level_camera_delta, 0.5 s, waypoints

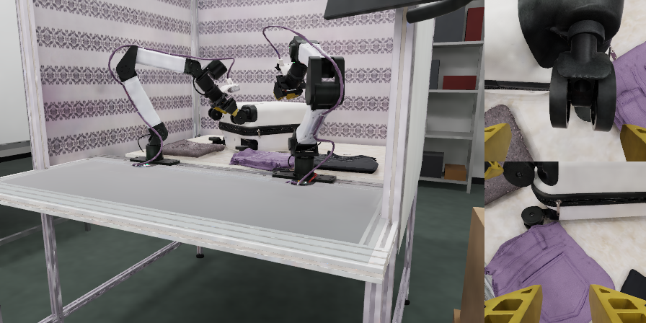R 152 59 1465, -25 64 73, 93 -6 37, 31. L -53 128 1651, 57 74 36, 50 4 -87, 74. Camera 312, 0 20 98, 100 0 0

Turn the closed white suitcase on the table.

R501500500499500500499 L525520504499504495499
